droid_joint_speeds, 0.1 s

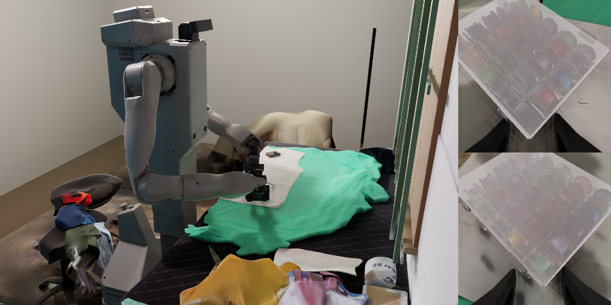R joints -12 -29 43 95 8 -9 70, 394 28 30, -25 73 -64, 95 31 -2, 40. L joints -24 42 -13 -113 2 15 49, 336 162 32, 22 -73 -65, -96 -30 1, 40. Camera 885 -1651 879, -33 88 -34, 94 35 0

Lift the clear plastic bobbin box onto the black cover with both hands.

[-0.02, 0.01, 0.00, -0.01, 0.00, 0.00, 0.02, 0.56, -0.01, 0.00, 0.00, -0.01, -0.01, 0.00, 0.00, 0.56]
